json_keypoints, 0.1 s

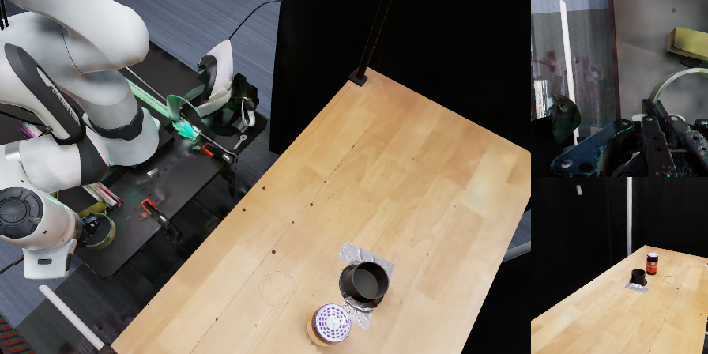R 120 -254 38, -28 -2 -96, 2 100 -2, 4. Camera 593 -157 807, -31 36 -88, 75 66 1
{"arm": {"points": [153.8, -252.2, 153.3, 119.7, -266.5, 38.5, 120.1, -242.3, 37.9]}}

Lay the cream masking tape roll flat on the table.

{"arm": {"points": [149.8, -241.5, 189.2, 118.9, -251.5, 73.3, 119.0, -231.1, 73.3]}}
